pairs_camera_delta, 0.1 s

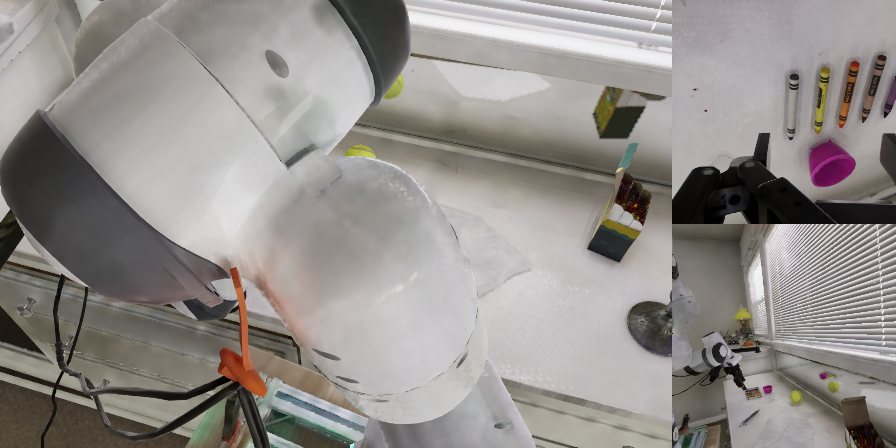R -193 -18 962, -10 16 98, -88 -48 -2, 76. Camera 846, 0 -61 -79

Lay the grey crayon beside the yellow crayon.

position x=-4 y=+8 z=-14 rotation rx=-2.3 ry=-3.6 rz=+1.2 grip=+13
